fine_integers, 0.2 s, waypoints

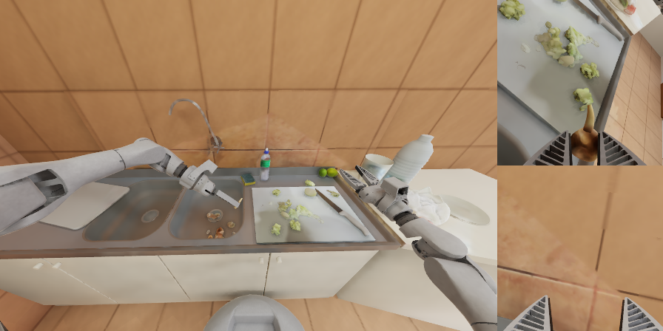R 578 -446 241, 99 14 8, 12 -98 17, 67. L 461 83 152, -15 -80 -58, -69 -33 65, 24. Base. Camera 51 25 611, 84 0 -54, 0 -100 0
57829,-44606,24145,20924,3254,22935,6673,46138,8279,15224,20044,-9018,2689,2401,0,0,0

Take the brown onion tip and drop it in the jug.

55735,-39813,23475,20503,5049,23682,6808,44899,4295,18222,18741,-7955,2410,2055,-27,-9,-2
